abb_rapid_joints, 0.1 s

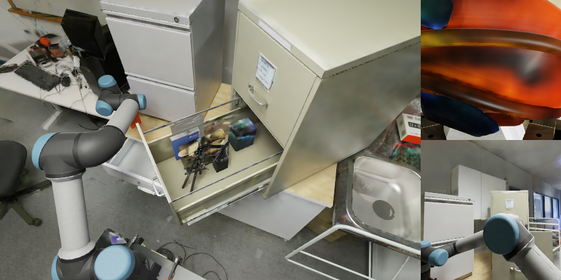R joints -153 -46 68 -114 -92 47, 629 459 85, 5 -2 -100, -34 -94 0, 52. Camera 24 -355 1105, 53 25 -81, 42 -91 -1
MoveAbsJ [-153.1,-45.9,68.1,-114.4,-92.3,46.8], vmax, fine, tool0;
g_MoveTo 52.3;

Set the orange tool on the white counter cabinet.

MoveAbsJ [-153.1,-45.4,68.9,-115.7,-92.3,46.7], vmax, fine, tool0;
g_MoveTo 85.0;
